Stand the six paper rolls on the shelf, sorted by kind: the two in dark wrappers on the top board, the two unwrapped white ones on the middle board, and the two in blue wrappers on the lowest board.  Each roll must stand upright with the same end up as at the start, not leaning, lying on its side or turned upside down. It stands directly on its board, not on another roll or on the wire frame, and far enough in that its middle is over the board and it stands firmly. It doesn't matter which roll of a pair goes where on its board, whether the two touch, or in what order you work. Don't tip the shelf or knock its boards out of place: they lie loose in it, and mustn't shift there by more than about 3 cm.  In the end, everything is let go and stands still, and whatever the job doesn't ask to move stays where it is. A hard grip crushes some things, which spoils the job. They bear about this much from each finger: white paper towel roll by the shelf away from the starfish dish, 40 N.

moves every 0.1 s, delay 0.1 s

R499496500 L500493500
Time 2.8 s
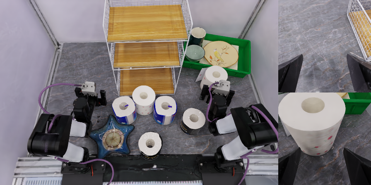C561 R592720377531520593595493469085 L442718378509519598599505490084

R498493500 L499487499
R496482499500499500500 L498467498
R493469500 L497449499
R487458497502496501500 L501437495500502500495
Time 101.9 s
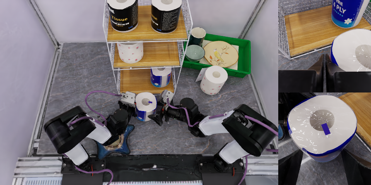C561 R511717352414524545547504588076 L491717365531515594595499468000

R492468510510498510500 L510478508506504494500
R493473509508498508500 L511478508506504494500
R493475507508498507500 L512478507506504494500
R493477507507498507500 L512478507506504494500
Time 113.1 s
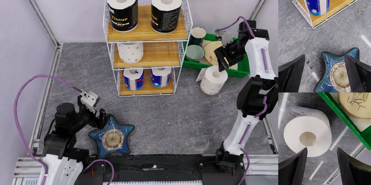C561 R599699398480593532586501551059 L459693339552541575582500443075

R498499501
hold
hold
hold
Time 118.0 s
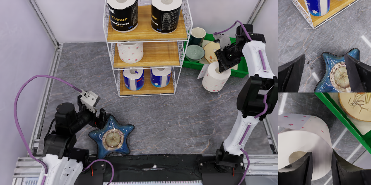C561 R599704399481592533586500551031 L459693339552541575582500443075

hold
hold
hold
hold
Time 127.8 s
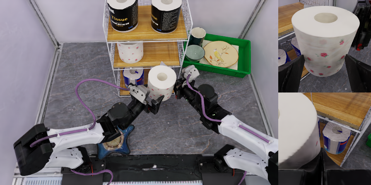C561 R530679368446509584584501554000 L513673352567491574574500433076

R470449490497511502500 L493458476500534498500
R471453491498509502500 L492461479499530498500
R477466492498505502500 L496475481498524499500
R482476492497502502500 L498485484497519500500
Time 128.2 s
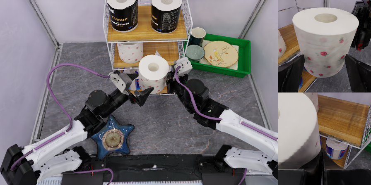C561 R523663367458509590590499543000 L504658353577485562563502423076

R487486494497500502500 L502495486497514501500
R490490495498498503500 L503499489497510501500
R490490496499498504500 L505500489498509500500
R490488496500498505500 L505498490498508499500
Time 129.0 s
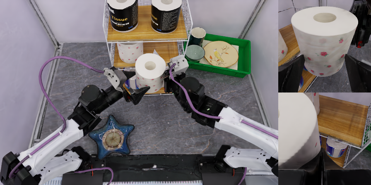C561 R521661366460512591591498541000 L502656353580488558559501419076

R492492497501498504500 L506497490499507498500
R493494497501497503500 L507498490499507499500
R494495498501497503500 L507498491500507499500
R494495498501497503500 L507499491500507500500
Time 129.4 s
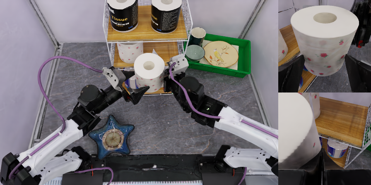C561 R521660365461512591592500540000 L501656353580487558558500419076

R494495498501497503500 L507499491500506500500
R494495498501497502500 L507499492500506500500
R494495498501497502500 L507500492500505500500
R494495498501497502500 L506500493500505500500
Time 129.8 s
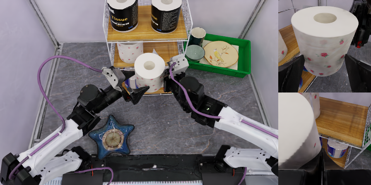C561 R521660365461512591592500540000 L501655352581487557558500418076

R494495498501497502500 L506501493500505500500
R494496498501497502500 L506501492500505500500
R494496498501497502500 L506501493500505500500
R494496498501497502500 L506501493500505500500
R494496498501497502500 L506501493500505500500
R494495498501497502500 L506501493500505500500
R494495498501497502500 L506501493500505500500
R491497499501495502500 L508500492500507500500
R488498499501493503500 L510499492500508500500
R485500504501492503500 L511498497500509500500
R483503509501492503500 L513497502500509500500
R480505518501491502500 L513497510500509500500
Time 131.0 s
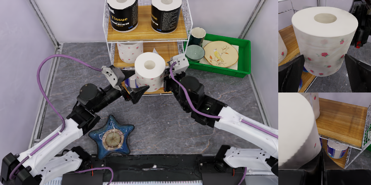C561 R521660366461511592592500539000 L501655353582487556557499418076

R478506524501489502500 L513496515501510499500
R477504529501488502500 L513496521502510499500
R477500531501487502500 L513493523503510498500
R479500528501487502500 L512493520504509498500
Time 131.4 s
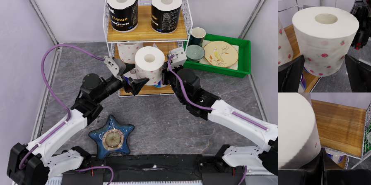C561 R521662376464512593593501536000 L501657364581490557557498418077

R480501524502487502500 L512495516504509498500
R481508514502488501500 L511501507505508498500
R483512508502489501500 L511507502504507498500
R487513500502489500500 L510509497504506498500
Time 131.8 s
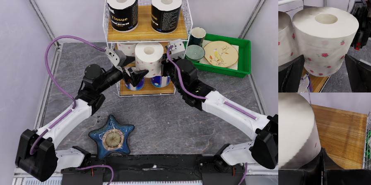C561 R520664386464511593593503536000 L501658373581490557557497418077

R491515496501489499500 L508512494504505499500
R501515493500490498500 L504515497502502500500
R510512492499492496500 L500517501501499501500
R519506490499495496500 L497515507500493501500
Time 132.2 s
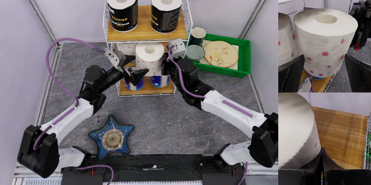C561 R521665387462509592593504538000 L501659374581486556557499418077

R528501488500498496500 L493515513500486502500
R530501484499501495500 L491516518499478502500
R531504482499503495500 L488518523498469502500
R528509479498503494500 L486518525498463503500
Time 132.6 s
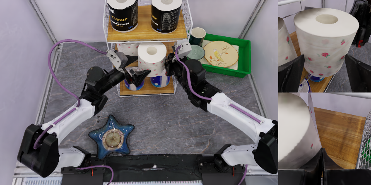C561 R524662384458507591591505541000 L504658373581484556557500418077

R524515477498503494500 L483518527498458503500
R521518473497502493500 L483517528498457504500
R518519471497501493500 L483518529498458505500
R518520468496500493500 L485518535498461505500
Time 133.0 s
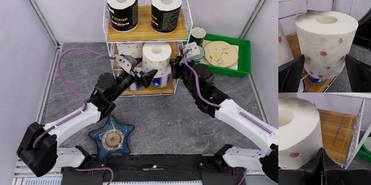C561 R529659379460505591592505540000 L509659373569483570571498429077

R522523468495502492500 L488514538499465505500
R531530471494505491500 L489514542498469505500
R537534473493508490500 L487516544497471506500
R539537476492509489500 L485517544497472506500
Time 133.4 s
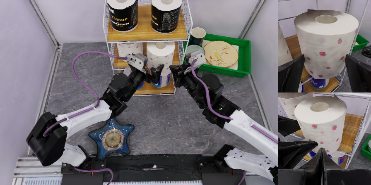C561 R530655367452500588588507547000 L515659379557482580581497442077

R538537479492510489500 L485518541497474507500
R535538487492511489500 L482518531497477507500
R533541492491512488500 L480518522497479507500
R528542500491512488500 L473514504497482507505
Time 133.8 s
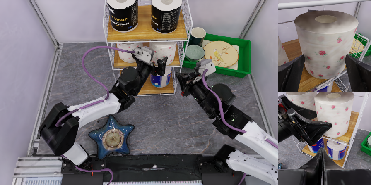C561 R534653358451499587587508549000 L518659387550482585586496449077

R525542504492512487500 L469511491497483507505
R524540507492512488500 L464506478497485507507
R523539508493511488500 L460502468497487507500
R523536508493511489500 L459500474498486507500
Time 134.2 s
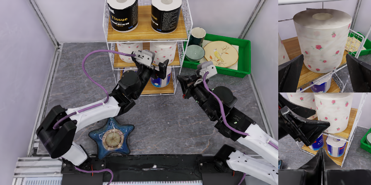C561 R535655357451501587587507549000 L518658381549483585586496449082

R523535508494511489500 L460505485497484507500
R521531507494510490500 L466518499496483509500
R518519506497509492500 L471530507494483511500
R514508505499507495500 L473532511494483512500
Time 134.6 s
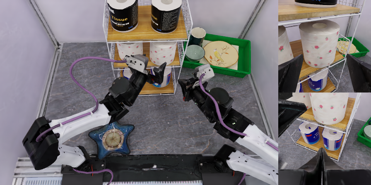C561 R538663357455509589589504544000 L514650372549478584585494448083

R508501503501504497500 L474529511495484511500
R504499501 L475526510495484510500
L475526510495485510500
L476522510496486509500
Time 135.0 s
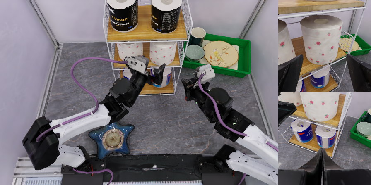C561 R541664358460511591592501540000 L513653373548482586587496451083

R498500500 L479514508497488506500
R498499500 L482504507499489502500
R498499500 L486498506500491499500
R498498500 L489497505500494498500
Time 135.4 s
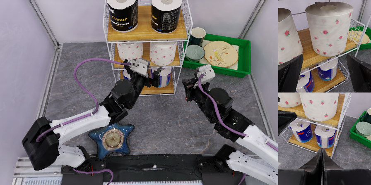C561 R541664358461511591592500540000 L510659374543488589590502457083

R498498500 L494498503500496498500
R498498500 L497498502
R498499500 L499498501
R498499500 L501498500
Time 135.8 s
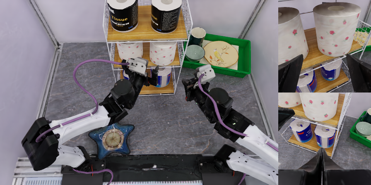C561 R541664358461511591592500540000 L507658375538488592592502462083

R498498500 L501498500
R499498500 L501498500
L502498500
L501498500
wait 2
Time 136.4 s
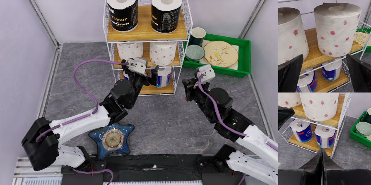C561 R541664358461511591592500540000 L507658375538487592592501462083

hold
hold
hold
R501503499499499500514 L495504497498501501500
R503507498498498499507 L489508493496502501500
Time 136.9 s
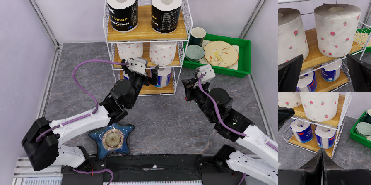C561 R541664358460510591592500540000 L507658375538487592592501462083

R508515494495497498514 L475519484492504503500
R513524490493496497505 L465528476488506506500
R517535484489494494522 L453540467484508509500
R520544480486492493516 L448550461480510511500
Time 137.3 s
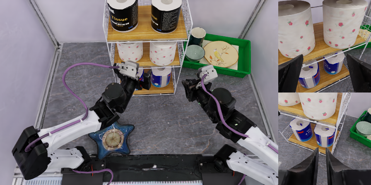C561 R543666358459512590591501541017 L498660370539491592592499461083

R520550476484490491526 L447561456476511514496
R520555472483488490516 L448569454474512516500
R519556468483487489526 L451575451472514518495
R519557466483486488517 L452580449470515519500
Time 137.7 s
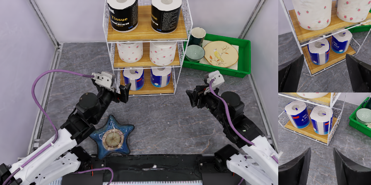C561 R552675353456522587589501545047 L477668358543505590590499457080

R516552466484486489522 L459577450470515518500
R514549467484486490512 L467572450472516516500
R508541470486487492512 L481562457475516514500
R505533474489489494505 L490551463479516511500
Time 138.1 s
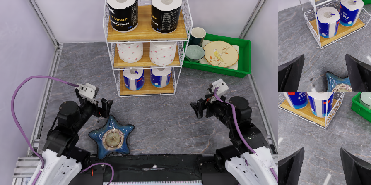C561 R559686347452534581586499551072 L460682347543526586589501455078

R499524480492491496500 L501535472485515507500
R497518485494493497500 L507523480490513504500
R497514489495495497500 L508514486494510503500
R499511491495497498500 L507511490495508502500
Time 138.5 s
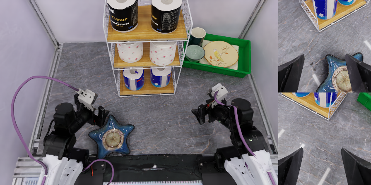C561 R560691343449540576583499556076 L457691341547538579586501449078

R499510492496497498500 L505509492496506502500
R499510493496497498500 L505509493496505502500
R499508494497498499500 L503507495497503502500
R500506496 L502505497497502501500
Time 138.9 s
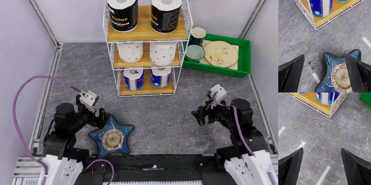C561 R560692342448542574581499558076 L458692340550540577584500445078

R500504498 L502503498
R500501499 L501502499
hold
hold
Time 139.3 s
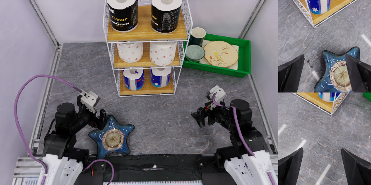C561 R560694341447543573581500559076 L458693339551542575583500444078

hold
hold
hold
hold
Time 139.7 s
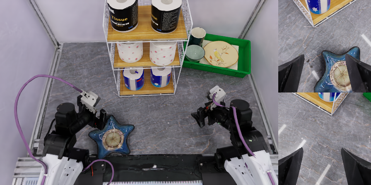C561 R560694341447543573581500559076 L458694339551543575583500444078

hold
hold
hold
hold
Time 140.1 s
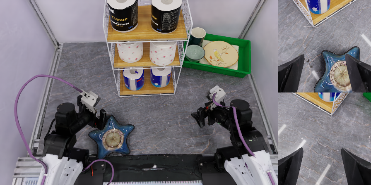C561 R560694341447543573581500559076 L458694339551543575583500444078

hold
hold
hold
hold
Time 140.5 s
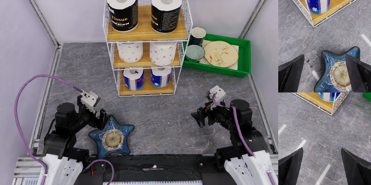C561 R560694341447543573581500559076 L458694339551543575583500444078

done
